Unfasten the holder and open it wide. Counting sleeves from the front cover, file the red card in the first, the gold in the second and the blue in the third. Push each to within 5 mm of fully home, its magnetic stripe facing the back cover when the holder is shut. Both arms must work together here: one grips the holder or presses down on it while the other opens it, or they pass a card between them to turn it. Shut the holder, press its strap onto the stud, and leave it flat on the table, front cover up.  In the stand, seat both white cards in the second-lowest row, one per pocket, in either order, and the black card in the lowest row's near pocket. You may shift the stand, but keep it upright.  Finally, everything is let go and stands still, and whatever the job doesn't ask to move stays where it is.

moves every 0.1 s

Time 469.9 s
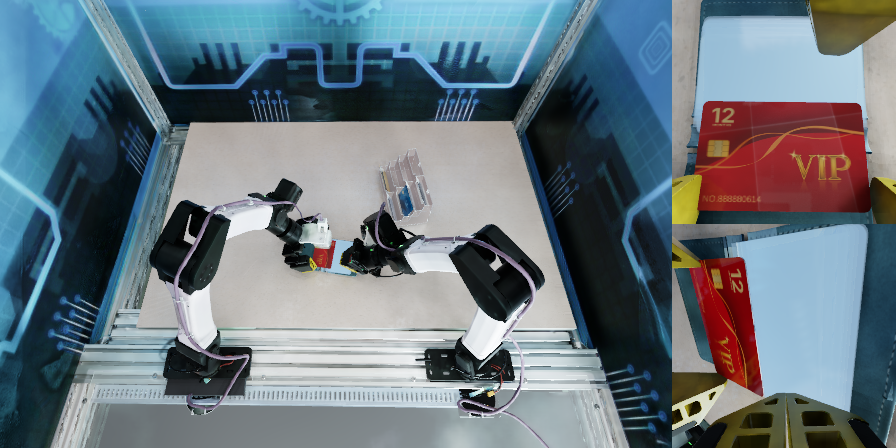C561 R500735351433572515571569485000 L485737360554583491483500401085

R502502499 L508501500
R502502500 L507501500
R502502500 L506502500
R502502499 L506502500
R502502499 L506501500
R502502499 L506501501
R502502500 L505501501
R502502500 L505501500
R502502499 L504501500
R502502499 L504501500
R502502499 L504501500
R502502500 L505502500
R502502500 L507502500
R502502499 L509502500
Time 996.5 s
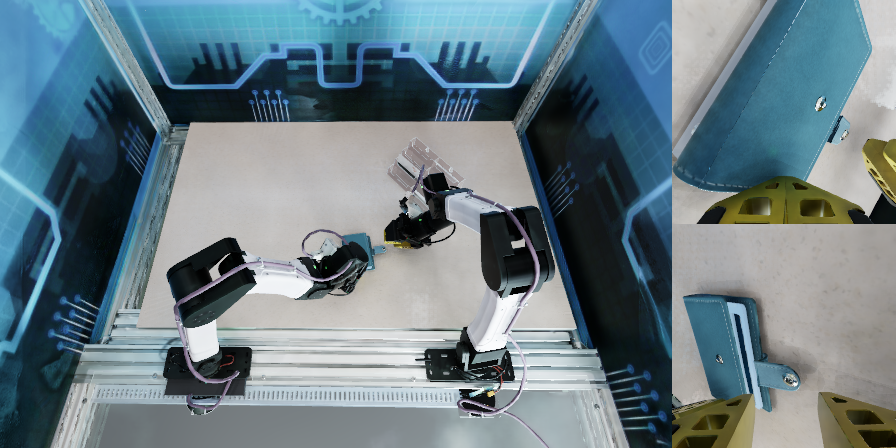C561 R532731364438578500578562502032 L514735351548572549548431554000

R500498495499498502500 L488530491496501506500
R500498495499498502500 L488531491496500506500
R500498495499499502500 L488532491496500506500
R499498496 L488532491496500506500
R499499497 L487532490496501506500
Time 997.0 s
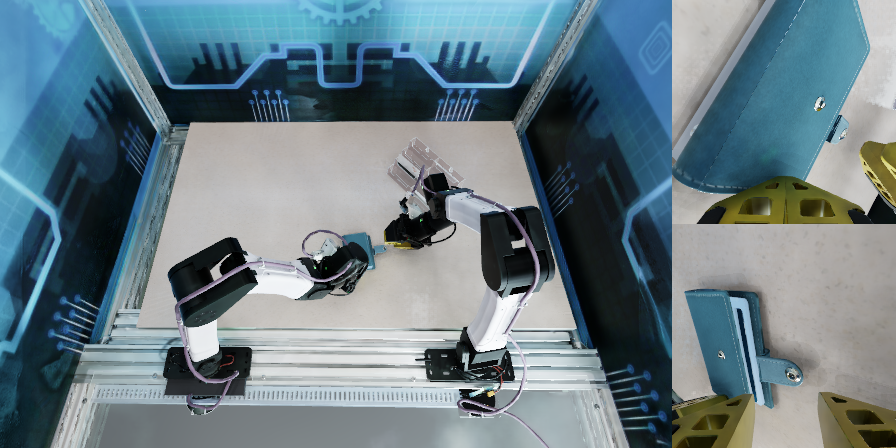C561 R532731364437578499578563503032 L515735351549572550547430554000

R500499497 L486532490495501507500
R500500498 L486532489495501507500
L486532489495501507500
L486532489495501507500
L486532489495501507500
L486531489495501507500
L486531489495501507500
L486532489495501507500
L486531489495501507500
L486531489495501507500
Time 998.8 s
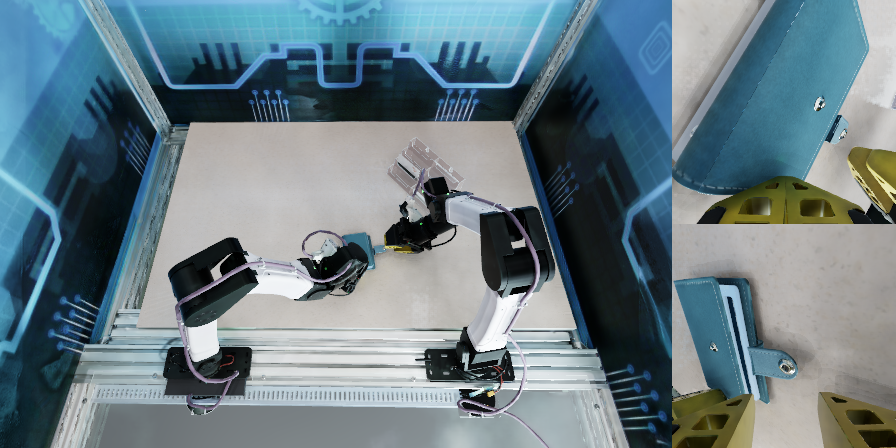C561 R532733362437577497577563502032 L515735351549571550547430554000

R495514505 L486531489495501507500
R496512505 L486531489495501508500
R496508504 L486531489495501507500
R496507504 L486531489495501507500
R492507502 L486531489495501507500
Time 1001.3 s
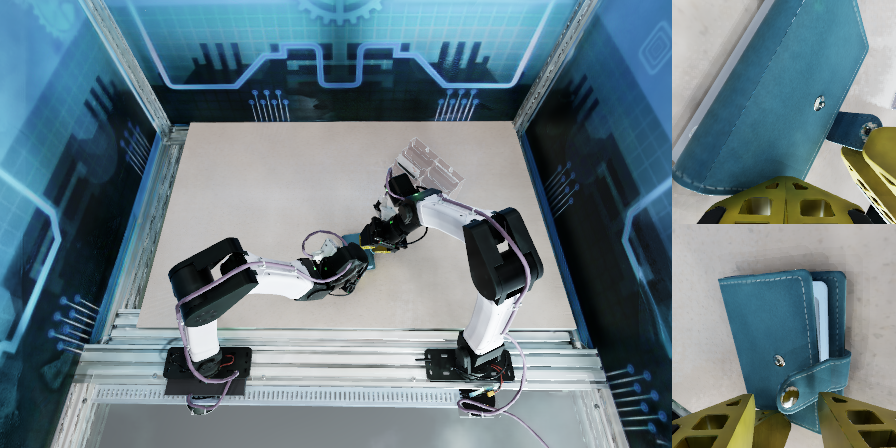C561 R517730360446584496584554501032 L515735351549571550547430554000

R486489506504500499500 L486531489495501508500
R486489506504500500500 L486531489495501507500
R485491505504499500500 L486531489495501507500
R483492504503499501500 L486531489495501508500
R484492504503499502500 L486531489495501508500
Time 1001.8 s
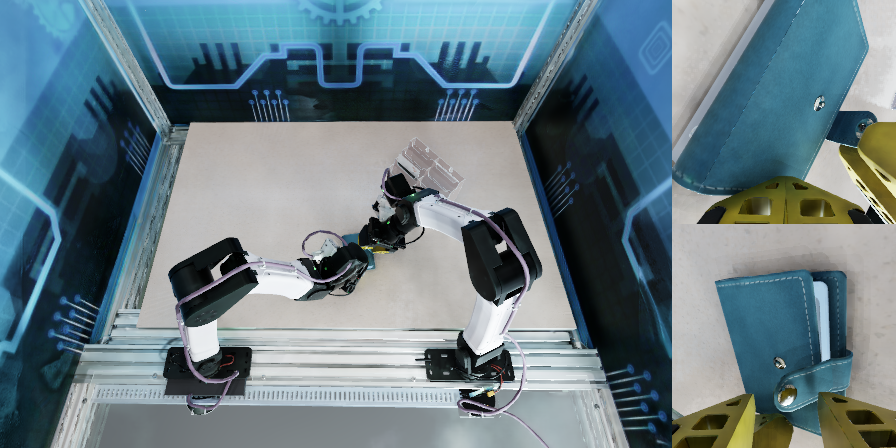C561 R516730360449586497586551499032 L515735351549571550547430554000

R484491505503498503500 L486531489495501508500
R485491504503498503500 L486531489495501508500
R485491504503498503500 L486531489495501508500
R485491505503498503500 L486531489495501508500
R485491504503498503500 L486531489495501507500
R486491505503498503500 L486531489495501507500
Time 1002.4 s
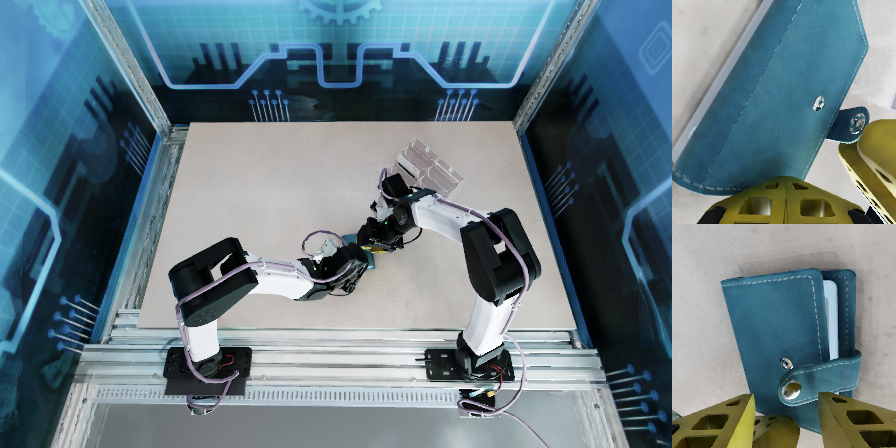C561 R514729360449586497586551500032 L515735351549571550547430554000

R489492505503498504500 L486531489495501508500
R495495505502500503500 L486531489495501508500
R498498505 L486531489494501508500
R499499505 L486531489494501508500
R500499504 L486531489494501507500
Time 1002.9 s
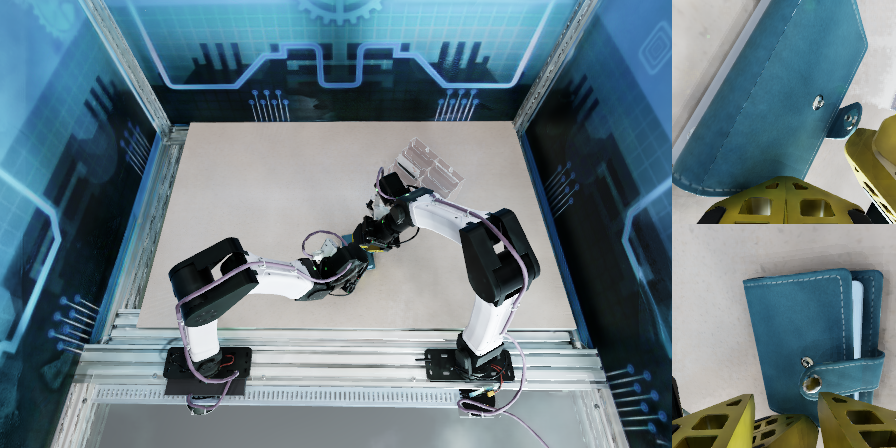C561 R512728360447585497585553501032 L515735351549571550547430554000

R500499504 L486531489494501507500
R500500504 L486531489494501508500
R501500504 L486531488494501508500
R502501503 L486531489494501507500
R502501502 L486531489494501507500
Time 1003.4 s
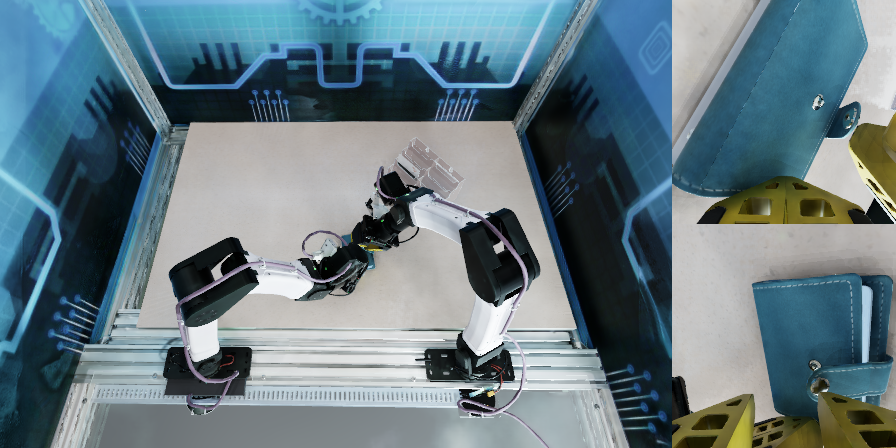C561 R511727360446584498584554502032 L515735351549571550547430554000

R503501502 L486531489494501508500
R503502501 L486531489494501508500
R503502500 L486531489494501508500
R503502500 L486531488494501507500
R503504500 L486530489495501507500
R503505500 L486531489494501507500
R503507499 L486531489494501508500
R503509499 L486531489494501508500
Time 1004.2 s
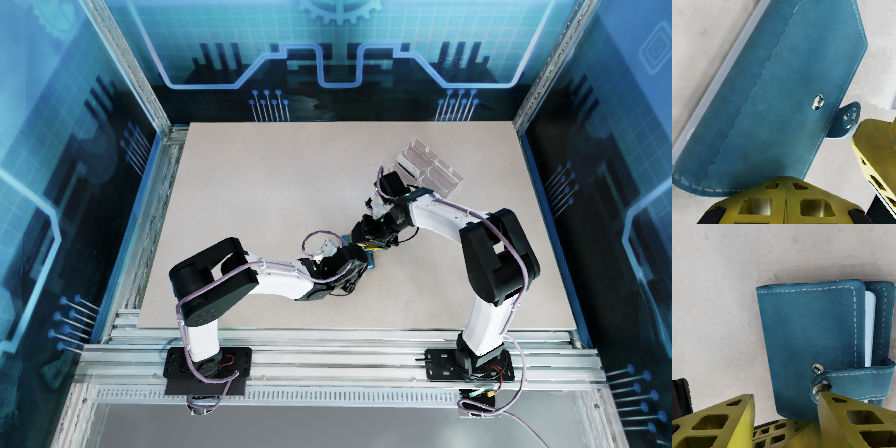C561 R511727361445584499583555503032 L515735351549571550547430554000

R504511499 L486531489494501508500
R505513497 L486531489494501507500
R505515496498500497500 L486530489495501507500
R506517494497500497500 L486531489494501507500
R507519493497500497500 L486531489494501508500
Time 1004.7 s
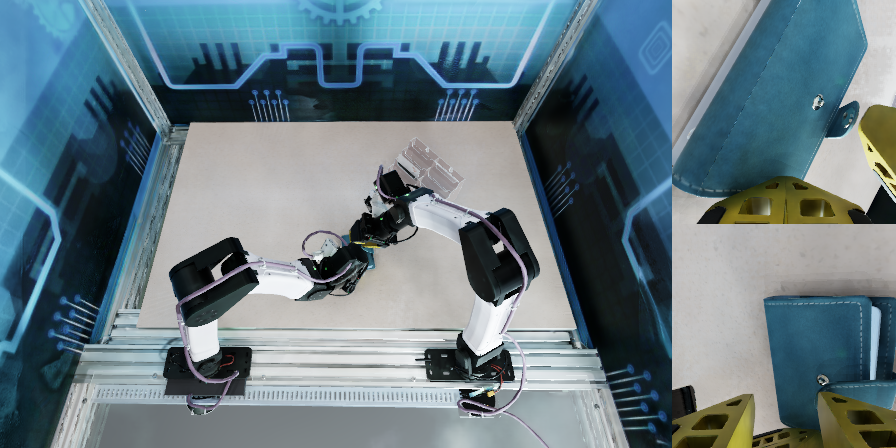C561 R510727363444583501583556504032 L515735351549571550547430554000

R508520492496500497500 L486531489494501508500
R509521492496500496500 L486530489494501507500
R509522491496500496500 L486530489495501507500
R510521490496500496500 L486530489494501507500
R510520490495500496500 L486530488494501507500
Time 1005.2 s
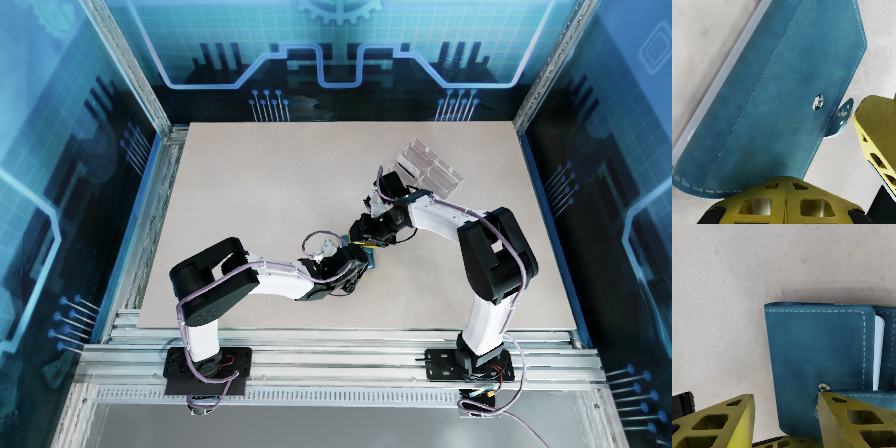C561 R510728363443582502582557505032 L515735351549571550547430554000

R511519490495500495500 L486530488494501507500
R511519490495500495500 L486530489494501507500
R511519490495500495500 L486530488494501507500
R511519490495500495500 L486530488494501508500
R511518490495500495500 L486530488494501508500
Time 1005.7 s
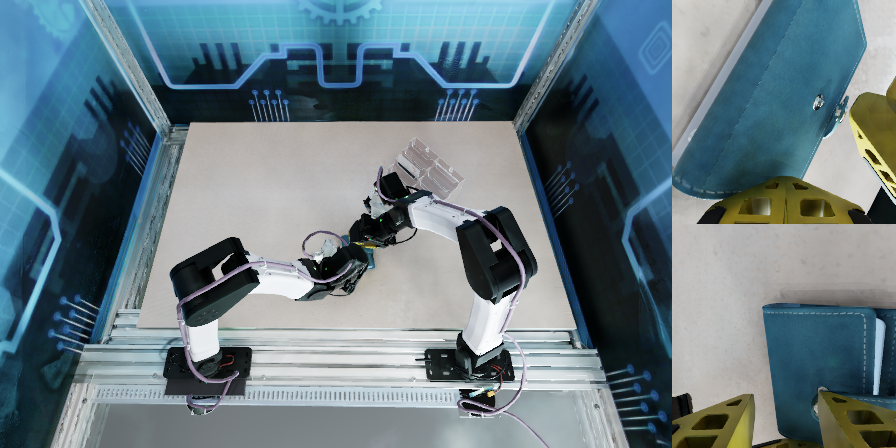C561 R510729363442582501581558505032 L515736351549571550547430554000

R511516490495500495500 L486529489495501507500
R510513490495500495500 L486528489495501507500
R509511490496500495500 L486528489495501507500
R509511490495501494500 L486529489495501507500
R509511491495501494500 L486529488495501507500
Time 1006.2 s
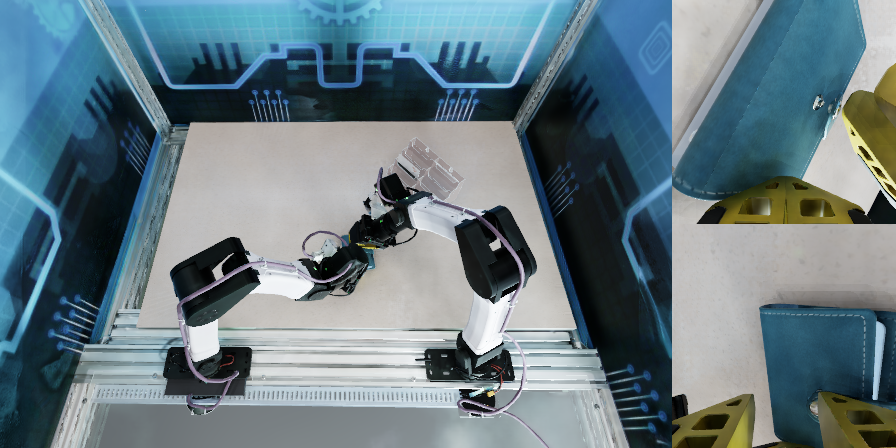C561 R510730363442581501581558506032 L515736351549571550547430554000

R510511491495501494500 L486529488495501507500
R510510491495501494500 L486529488494501507500
R510510489495501494500 L486529489495501507500
R510511487495501494500 L486529488495501507500
R510511486495501494500 L486529489495501507500
R510511484495501494500 L486529488495501507500
R511511483495501494500 L486529488494501507500
R511511481495501494500 L486529489495501507500
R511512481494501494500 L486528489495501507500
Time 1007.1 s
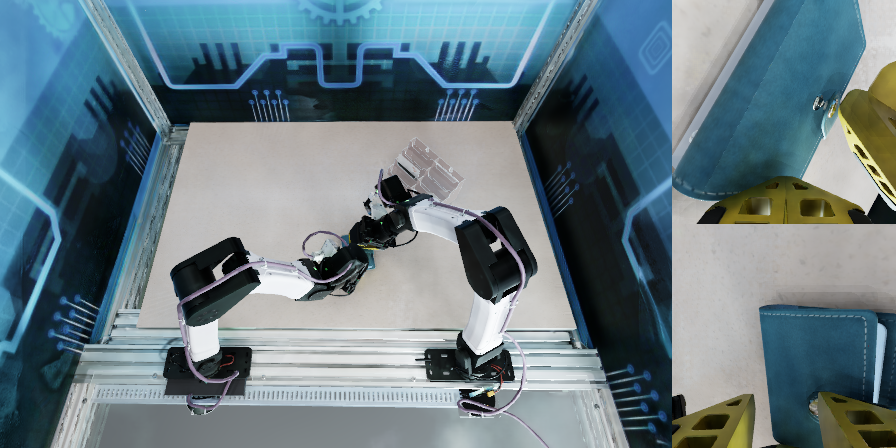C561 R510730363441580503580559507032 L515736351549571550547430554000

R512513480494501493500 L486528489495501507500
R512513479493501493500 L486528489495501507500
R513514479492501493500 L486529488495501507500
R513515478492501492500 L486528489495501507500
R513516477492501492500 L487527489495501507500
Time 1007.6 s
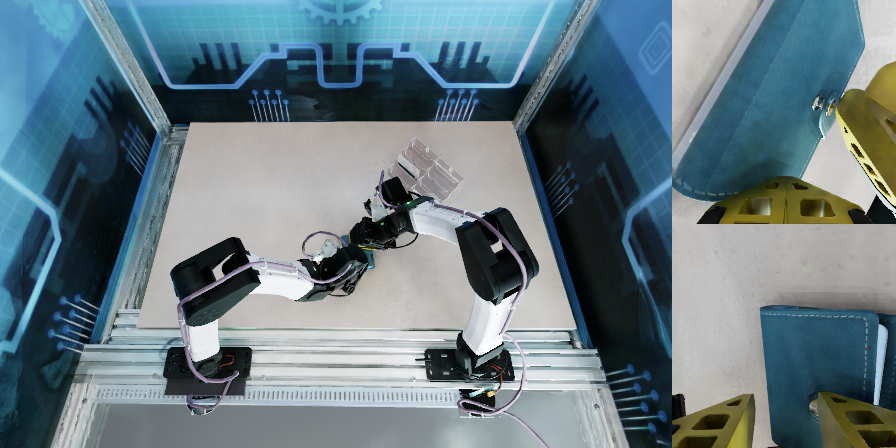C561 R509731363440580504580560509032 L515736351550571551546429553000

R513515477491501492500 L487527489494501507500
R514515478491502492500 L487527489494501507500
R514515478491502491500 L487527489494501507500
R514515478490502491500 L487527489494501507500
R514515478490502491500 L487527489494501507500
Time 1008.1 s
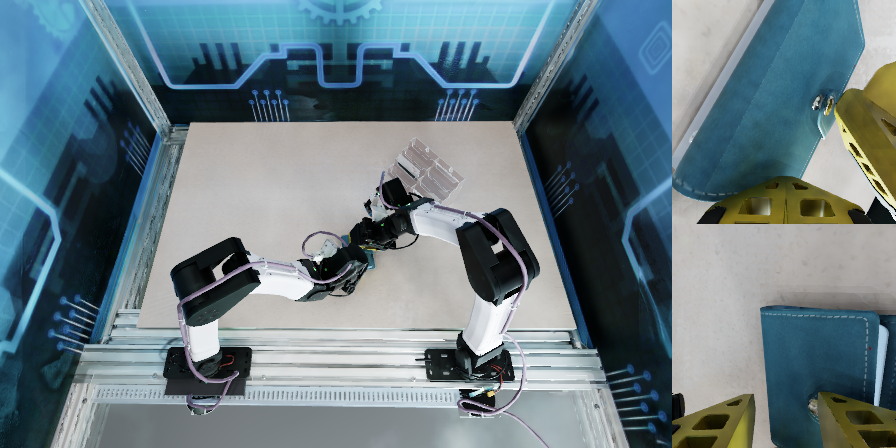C561 R509731363439579505579560509032 L515736351550571551546429553000

R515515478490502491500 L487527489495501507500
R514515478490502491500 L487527489495501507500
R514515478490502491500 L487527489494501507500
R514515478490502491500 L487527489494501507500
R515515478490502491500 L487527489494501507500
R515515478490502491500 L487527489494501507500
R514515478490502491500 L487527489494501507500
R514515478490502491500 L487527489494501507500
R514515478490502491500 L487527489494501507500
R512513481490502491500 L487527489494501507500
R509511484490502491500 L487527489495501507500
R507509488490502491500 L487527489495501507500
R505507491490502491500 L487527489494501507500
R505507491491502491500 L487527489494501507500
R504504492492502492500 L487527489494501507500
R503502493494502493500 L487527489495501507500
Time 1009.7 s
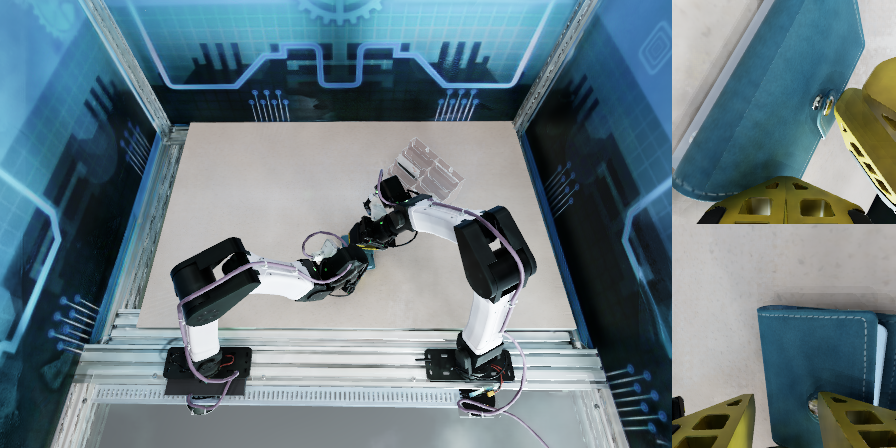C561 R509731363441580502580559507032 L515736351550571551546429553000

R502499494494502493500 L487527489494501507500
R501497495495501493500 L487527489494501507500
R500495496495501494500 L487527489494501507500
R499493498496501495500 L487527489495501507500
R499493497497501496500 L487527489495501507500
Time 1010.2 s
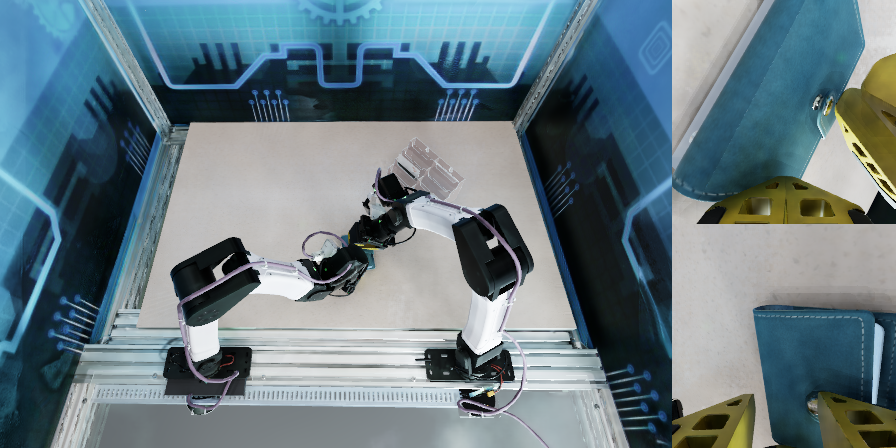C561 R509731363443582500582557505032 L515736351550571551546429553000

R499493497497501496500 L487527489494501507500
R498492497498501497500 L487527489494501507500
R498492497498501497500 L487527489494501507500
R497492497498501497500 L487527489494501507500
R497492497498501498500 L487527489494501507500
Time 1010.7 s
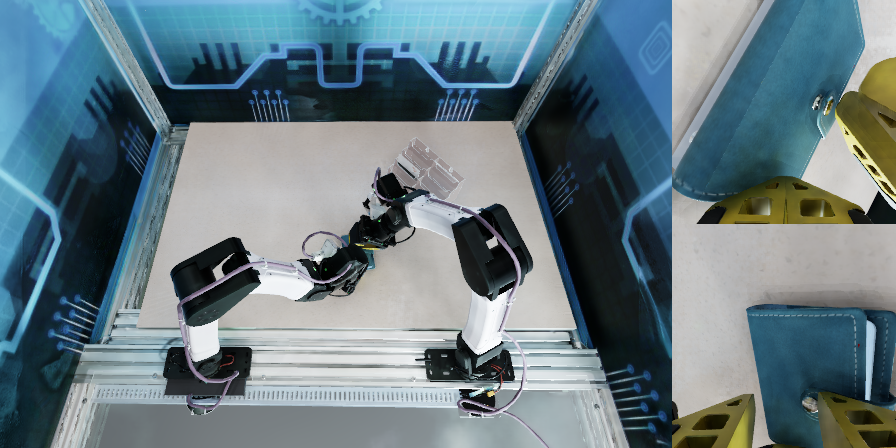C561 R510731363446584499584554504032 L515736351550571551546429553000

R497492498 L487527489495501507500
R496492500 L487527489494501507500
R496492502 L487527489494501507500
R495493504 L487527489494501507500
R496494504502500502500 L487527489495501507500
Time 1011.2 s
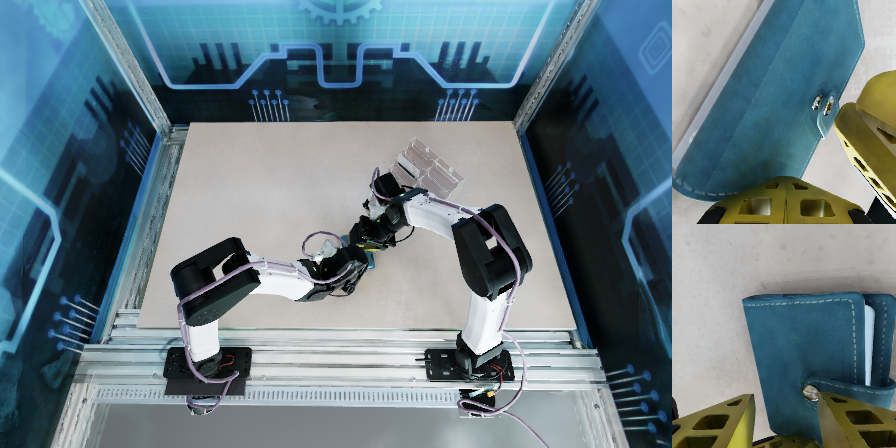C561 R510731362448585497585552501032 L515736351550571551546429553000

R496495503 L487527489494501507500
R497495503 L487527489494501507500
R498496502 L487527489494501507500
R499497501 L487527489494501507500
R499497501 L487527489494501507500
R499497501 L487527489495501507500
R499498501 L487527489495501507500
R499498501 L487527489494501507500
R499498501 L487527489494501507500
R499498501 L487527489494501507500
R499498501 L487527489494501507500
R499498501 L487527489494501507500
R499498501 L487527489494501507500
R499498501 L487527489495501507500
R500498501 L487527489495501507500
L487527489494501507500
L487527489494501507500
L487527489494501507500
L487527489494501507500
L487527489494501507500
L487527489495501507500
